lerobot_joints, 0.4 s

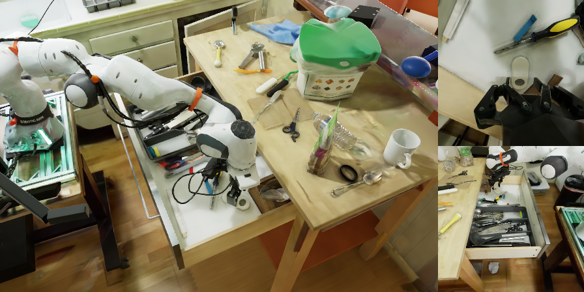R joints -34 76 -14 -42 15 117 3, 608 -513 -157, 1 -1 -100, 75 66 0, 68. Camera 317 -1094 861, 23 61 -76, 94 -35 0
{"j1.pos": -34.1, "j2.pos": 76.0, "j3.pos": -14.4, "j4.pos": -41.7, "j5.pos": 15.3, "j6.pos": 117.4, "j7.pos": 3.3, "grip.pos": 77}

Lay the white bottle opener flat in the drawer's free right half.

{"j1.pos": -31.2, "j2.pos": 58.8, "j3.pos": -15.9, "j4.pos": -58.4, "j5.pos": 14.8, "j6.pos": 115.1, "j7.pos": 1.6, "grip.pos": 100}
